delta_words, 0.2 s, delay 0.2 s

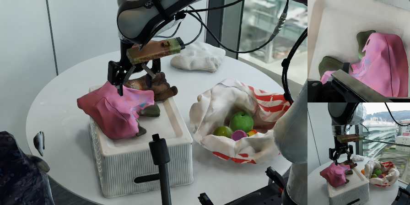R -53 707 1064, -2 100 -1, -87 -2 -50, 85. Camera 1017, 0 57 82, 100 0 0

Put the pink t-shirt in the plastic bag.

R left 25 down 6 near 2 cw 2 tipright 1 close 1
